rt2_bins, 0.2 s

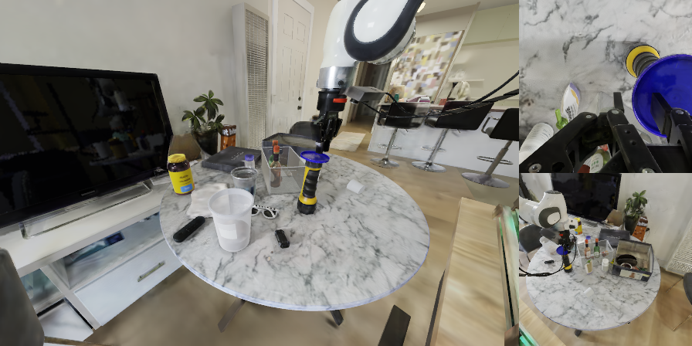R 487 68 222, 0 0 -100, 0 100 0, 32. Camera 227 547 391, 69 -57 -45, -64 -77 0

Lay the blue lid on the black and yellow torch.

0 127 128 139 128 128 128 162
